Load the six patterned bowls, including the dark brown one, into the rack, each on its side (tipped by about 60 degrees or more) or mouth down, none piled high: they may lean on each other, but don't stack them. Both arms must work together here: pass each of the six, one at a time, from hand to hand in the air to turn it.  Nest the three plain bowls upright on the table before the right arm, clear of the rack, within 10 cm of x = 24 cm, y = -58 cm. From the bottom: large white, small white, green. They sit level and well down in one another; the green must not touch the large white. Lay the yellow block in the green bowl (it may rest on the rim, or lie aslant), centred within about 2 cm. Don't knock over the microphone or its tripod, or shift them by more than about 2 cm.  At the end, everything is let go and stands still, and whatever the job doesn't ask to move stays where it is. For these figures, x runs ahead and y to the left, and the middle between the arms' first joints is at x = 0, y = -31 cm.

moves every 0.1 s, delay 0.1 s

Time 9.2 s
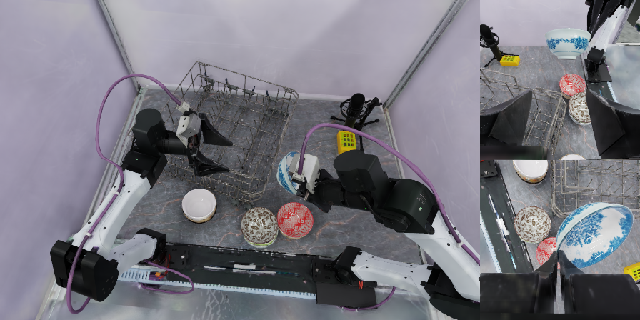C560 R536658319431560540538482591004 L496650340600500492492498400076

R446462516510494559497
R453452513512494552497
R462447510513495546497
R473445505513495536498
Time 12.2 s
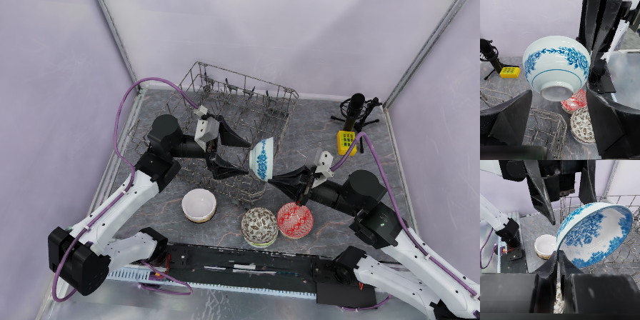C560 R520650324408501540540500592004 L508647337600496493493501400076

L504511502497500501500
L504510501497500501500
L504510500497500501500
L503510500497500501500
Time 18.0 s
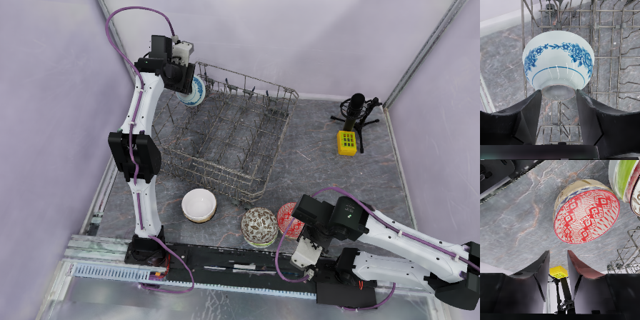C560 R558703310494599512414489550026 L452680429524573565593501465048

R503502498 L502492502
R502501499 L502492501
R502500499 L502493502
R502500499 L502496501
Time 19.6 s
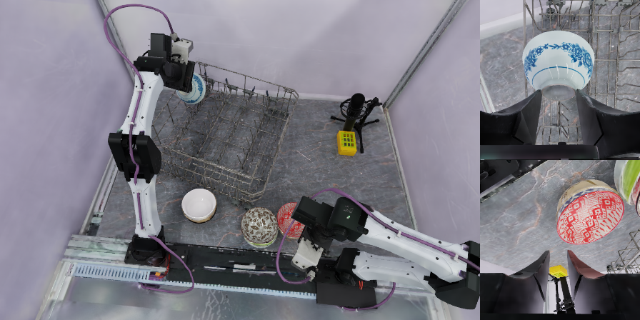C560 R559704310496599512413491549026 L452678430524571566594500465049

R500508500501500503500 L501509501498501501490
R500517501501500505500 L503517501497502501490
R500525502502499507500 L504530502495502502490
R495526504503499509500 L504541503493502503490
R490523507503499509500 L504549505492501503490
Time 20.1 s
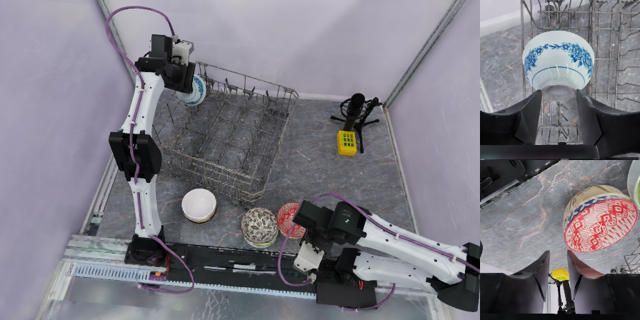C560 R562710309497599512413492549026 L453681430525573564594499465049

R487521508502498507500 L503552507493501504490
R486518508501498506500 L501548507494501504490
R486517507501498505500 L500542505495500504490
R488512506501498505500 L499537502495500505490
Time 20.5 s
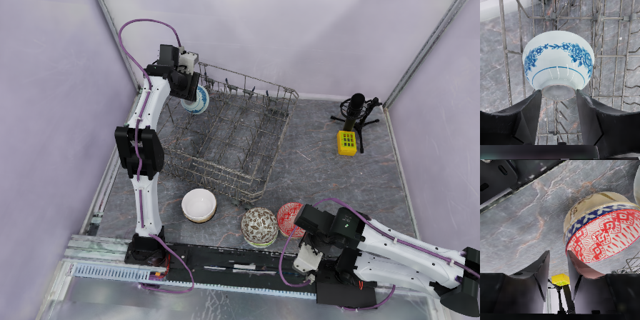C560 R561716310494599514414488549026 L454694432525577558593497464049

R489507504501498505500 L498534501496500505490
R490502504501498505500 L497524500497500505490
R491500503500498504500 L496517500498500504490
R493501502500498504500 L495511499499500504490
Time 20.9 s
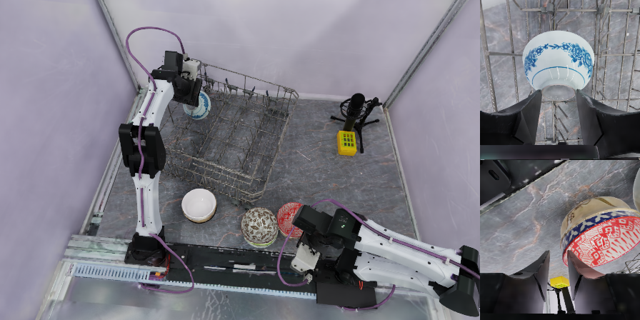C560 R560718310492599514414486549026 L455701432524579556593497464049

R493501502500498503500 L495509499499500504490
R494501501500499503500 L495509499499500504490
R496500500 L495507499499500504490
R498500500 L496507499499500504490
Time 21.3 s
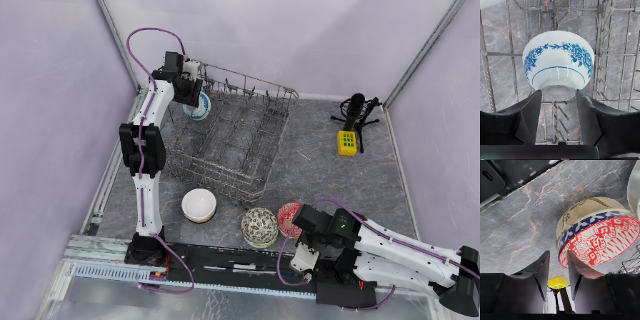C560 R559718311490598515414484548026 L455702432524580556593498464049

L497506499499500503490
L498506498
L499505498
L498504498
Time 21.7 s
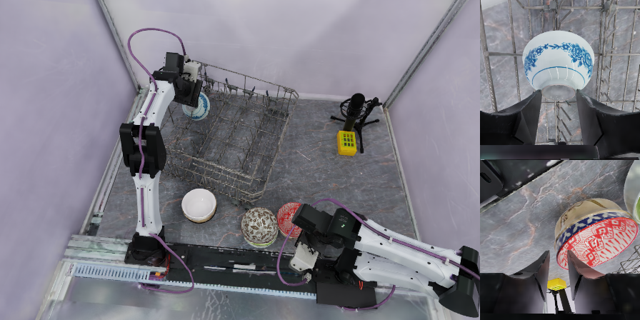C560 R558718311489598514414484548026 L454703432522580556593500463049

L499503498
L499503498
L499503498
L499503498
L499503498
L499503498
L500503498
L500503498
L500503498
R501500500500500500474 L499503498499500500514
R501500500500500500474 L500503498499500500513
R501500500500500500484 L500502498499500500513
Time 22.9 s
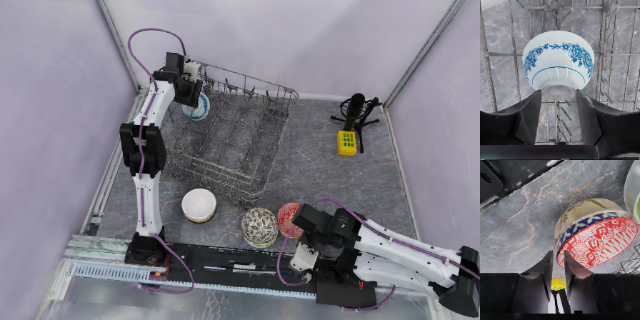C560 R558718311489598515414484548005 L454704432521580555593500463059

R500501499
L501498500
L501496501
L501496501
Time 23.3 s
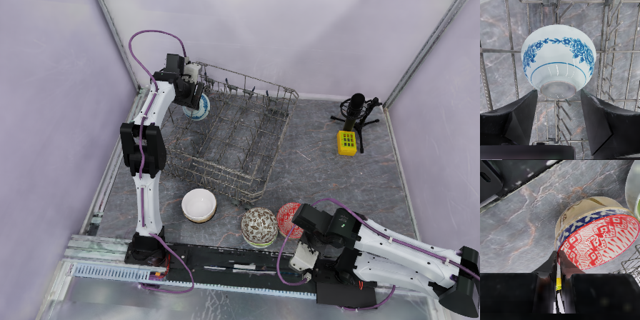C560 R558719311489598515414484548005 L454705431521581554593500464061

L501496502
L500495502
R501490499499499501497 L500485499
R503480499499499502497 L499475497
R505462500498500505497 L498462494
R504445502498500508497 L497448493
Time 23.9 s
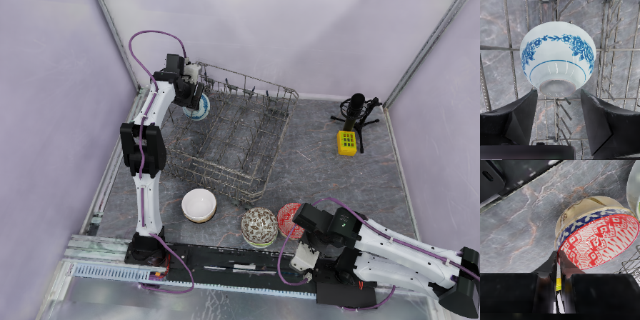C560 R560717310490599512414486548004 L454703430521582553593500464061

R496433505497504516497 L497441487506501498500
R490432506495506521497 L495443480507502496500
R479441505489511527497 L492440466512505493500
R469448504486514533497 L490427458520507489500
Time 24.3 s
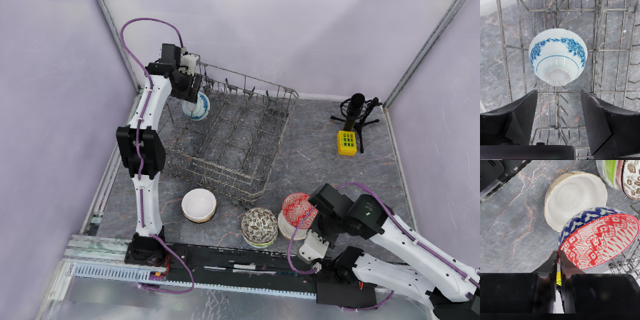C560 R559698313474596510423473558004 L453691427523580556593500463061

R459452504483515537497 L490417451526509487500
R453452505482517540497 L494409453532511486500
R450448507482519543497 L502421449530515487500
R449444509483521545497 L507440442524518489500
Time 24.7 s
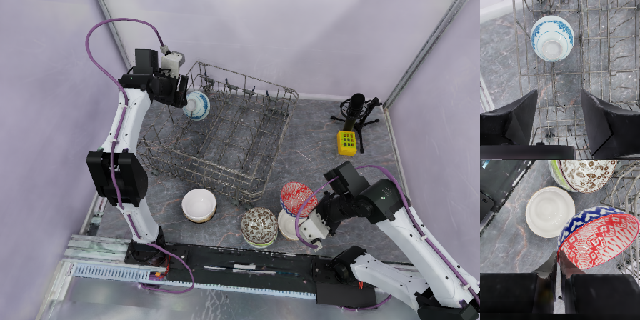C560 R553689315452588502442466574004 L448673410532566568591498458061

R447440512484522547497 L511460434516520491500
R446435514485522548497 L513471429511520493500
R446430515486523549497 L514477424508521494500
R447429515486522549497 L515481419506521495500
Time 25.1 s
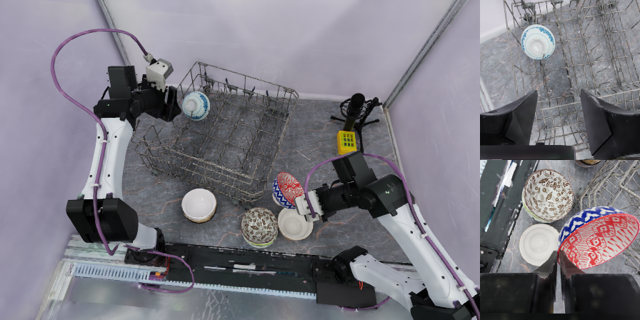C560 R541680317425566503475468591004 L449661390547552572584500446061

R449430516485522548497 L515485415504522495500
R450427517485522548497 L516489413502522495500
R452425516488520547497 L526491414502527492515
R457422517491520545497 L535493415501531489515
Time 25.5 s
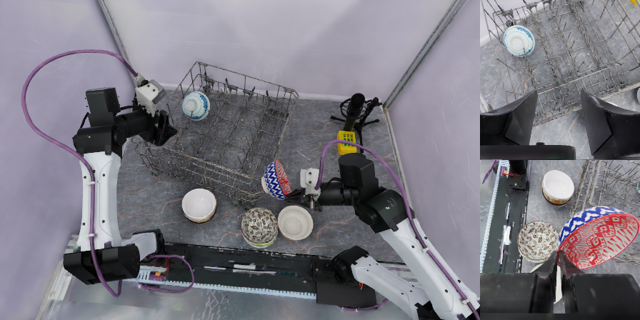C560 R530671320409539514509484598004 L451655366559546567574503433063

R467426518495519538497 L554495429501538483511
R476430519499517533497 L568494441502543478500
R486440516503513526497 L578493458503546474500
R492449513506510520497 L582488470505546472500
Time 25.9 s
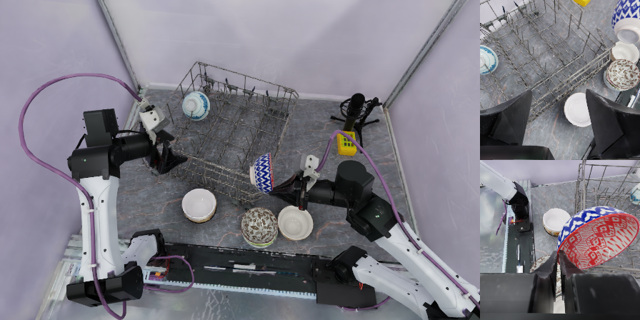C560 R520662322405517526527504596004 L468655345586533540543498410075

R496456509508506515497 L574482482506541473500
R497459507509504513497 L567477488507536474500
R498462505510503512497 L550473492507528478500
R498462505510503511497 L537475494506522482500
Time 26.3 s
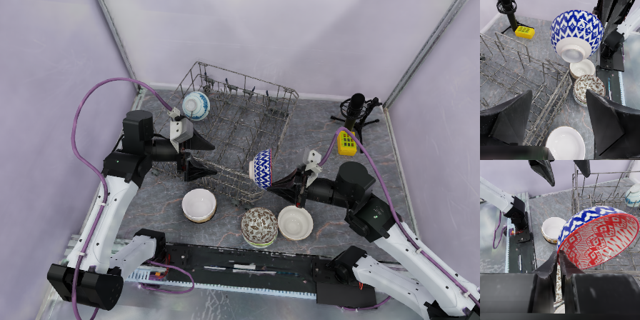C560 R519660323405514529530507595004 L488656341599514508509494401075

R498464504510502510497 L521477495505515488500
R498468502510501509497 L510482496503509492500
R499471501509500508497 L503485494502505496500
R499475500508500506497 L501492494500504498500
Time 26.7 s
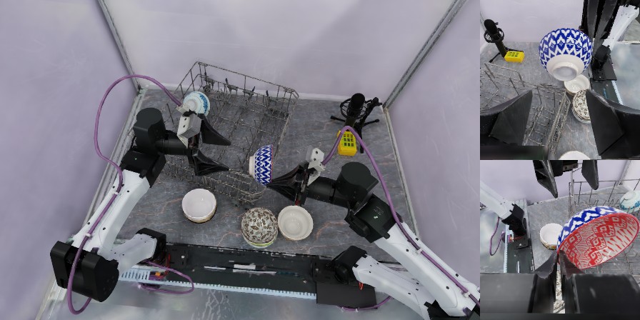C560 R519656325406509532532505595004 L495651342600502496496499400075

R499481500506500504497 L501497494498503499500
R499490500503500502497 L501498495498503500500
L501499496498502500500
R500505501 L500501497
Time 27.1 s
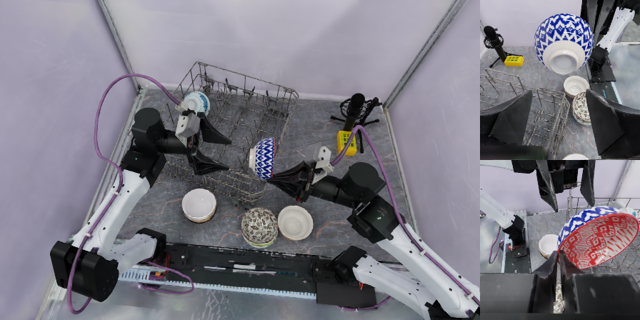C560 R519649324405501532532500595004 L495650340600500493493500400075

R500506501
R500506501
R500506501
R500506501
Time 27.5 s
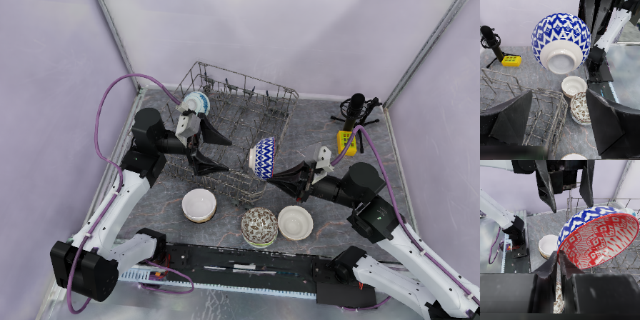C560 R519649324405501532532500595004 L495650340600500493493499400075

R500506501
R500506501
R500506501
R500505501
R500505501
R500505500
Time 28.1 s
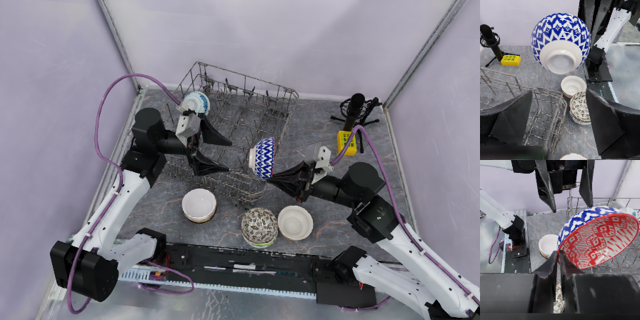C560 R519650325405502532532501595004 L495650340600501493493498400075

R501503500
R501502500
hold
hold
